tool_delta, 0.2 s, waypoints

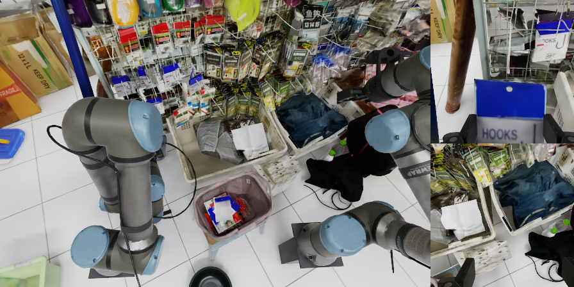R 449 573 505, -2 90 44, 100 -1 5, 88. L -298 900 504, -34 50 80, 92 1 39, 69. Camera 1367, 1 86 51, 100 -1 0

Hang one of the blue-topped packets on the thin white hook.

L501499500501500499486
